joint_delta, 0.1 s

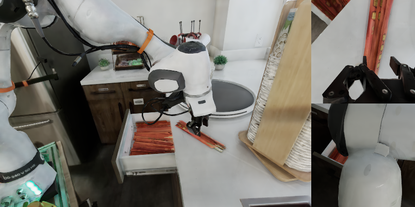R joints -11 24 -19 -112 31 145 30, 599 -302 52, 28 4 -96, 95 15 28, 53. Camera 194 -595 456, 48 72 -50, 80 -59 -8

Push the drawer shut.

R533433459502381388544501
